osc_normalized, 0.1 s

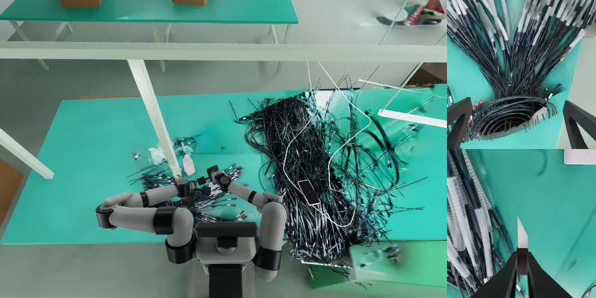R 497 53 77, 43 20 -88, 79 38 48, 9. L 290 162 212, -4 -3 -100, -100 4 4, 89. Camera -189 27 1374, 56 -3 -83, -2 -100 2

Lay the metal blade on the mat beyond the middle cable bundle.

[0.050, 0.041, -0.068, 0.003, -0.009, -0.018, 0.92, 0.000, 0.000, 0.000, 0.000, 0.000, 0.000, -0.98]
